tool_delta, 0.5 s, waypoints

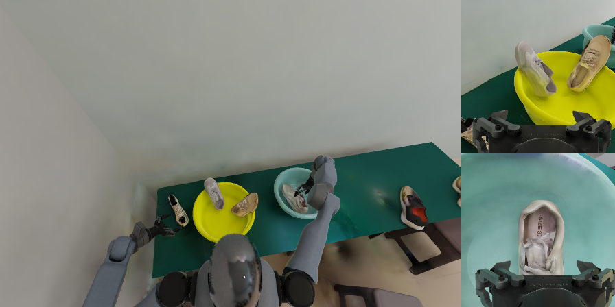R 434 1193 572, -32 92 -21, -86 -37 -35, 102. L -327 1047 364, 56 58 60, 77 -9 -63, 103. Camera 1304, -2 78 62, 100 3 0

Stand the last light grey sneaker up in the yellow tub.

R500500564500500500501 L500500500500500500499
